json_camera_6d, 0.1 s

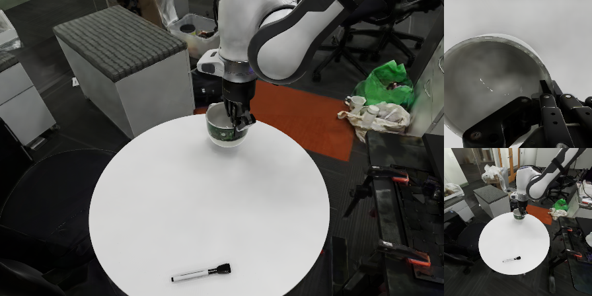R 39 -43 730, 1 70 71, 41 65 -64, 6. Camera 610, -2 -69 -72
{"arm": {"position": [0.039, -0.043, 0.730], "rotation": [0.911, -0.303, 0.281, 0.413, 0.647, -0.641], "gripper": 0.006}}

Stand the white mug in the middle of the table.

{"arm": {"position": [0.025, -0.015, 0.703], "rotation": [0.969, -0.192, 0.158, 0.247, 0.694, -0.676], "gripper": 0.000}}
